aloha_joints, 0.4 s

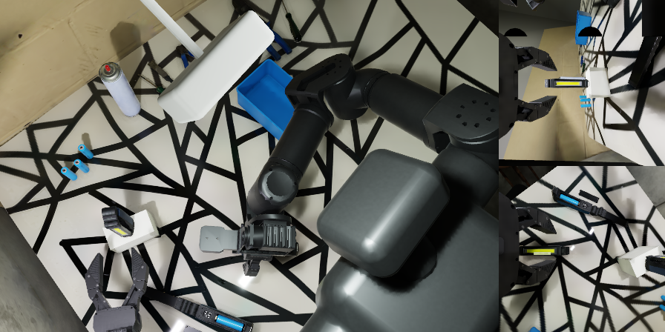R joints -58 -15 90 -116 -137 26 -90, 213 88 85, 10 9 -99, 60 -80 -1, 70. L joints -45 101 -89 -122 -116 27 6, 414 283 194, 72 -64 -26, 66 75 0, 66. Camera 130 190 1201, 18 -22 -96, -78 -63 0
[-0.785, 1.770, -1.546, -2.137, -2.025, 0.467, 0.102, 0.61, -1.007, -0.253, 1.568, -2.021, -2.392, 0.457, -1.570, 0.65]

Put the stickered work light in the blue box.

[-0.785, 1.770, -1.546, -2.137, -2.025, 0.467, 0.102, 0.61, -1.078, -0.274, 1.703, -1.994, -2.480, 0.415, -1.495, 0.65]
